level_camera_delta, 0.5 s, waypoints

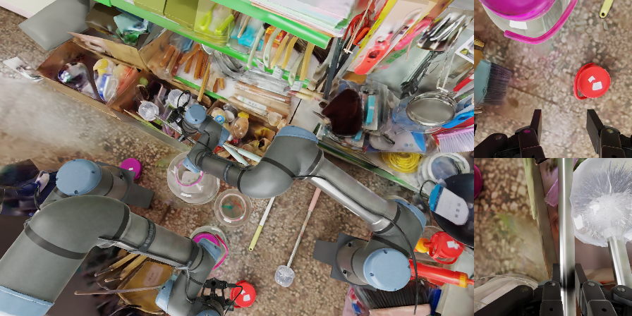R -248 1306 433, -30 95 2, 59 17 79, 15. L -80 1130 -252, 0 100 0, 100 0 -6, 46. Camera 1509, 0 97 24, 100 0 0

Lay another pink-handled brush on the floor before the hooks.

R502434499500500500485 L500500500
